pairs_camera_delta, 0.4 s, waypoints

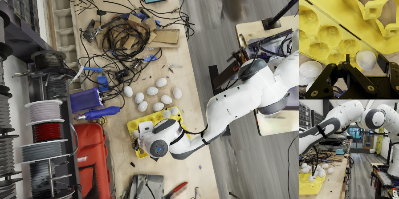R -57 182 1197, -27 -1 96, -55 82 -15, 62. Camera 1263, 0 -16 -99

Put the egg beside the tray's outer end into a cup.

position x=-10 y=+5 z=+3 rotation rx=-0.5 ry=-1.4 rz=+0.3 grip=+1
